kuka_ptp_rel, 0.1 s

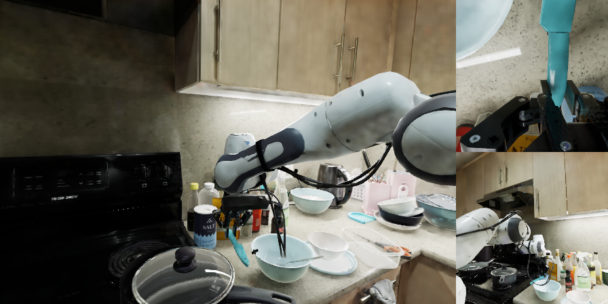R joints 13 53 -5 -64 0 128 23, 807 128 84, 18 -3 -98, 21 98 0, 23. Camera 175 467 442, 89 -45 -11, -45 -89 3

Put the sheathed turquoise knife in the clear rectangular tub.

PTP_REL {A1 -0.04, A2 0.08, A3 0.01, A4 0.02, A5 0.04, A6 0.07, A7 0.09}
GRIP(0.0)
